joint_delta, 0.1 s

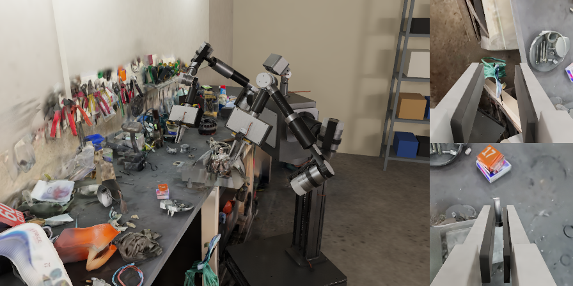R joints 34 85 -18 -79 109 55 33, 546 3 214, 42 36 -83, 64 -77 -1, 4. L joints -11 43 -40 -100 93 -117 87, 444 428 286, 43 -7 -90, 60 -72 34, 18. Camera 948 1616 805, -32 -88 -34, -94 34 0

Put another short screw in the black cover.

R500502499500501503502496 L503500500498500503497499
